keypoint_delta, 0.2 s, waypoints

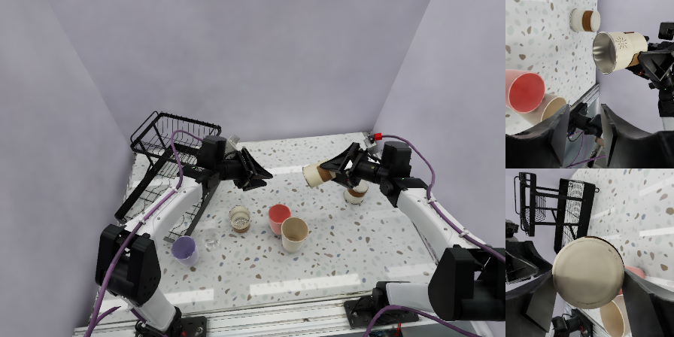R 222 626 495, -66 36 66, 50 86 2, 67. L 19 619 463, 79 47 40, 49 -87 6, 34. Camera 873, -2 78 63, 100 3 0

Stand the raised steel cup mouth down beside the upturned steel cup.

R509527508536573502514489503 L482496488470560500453536499
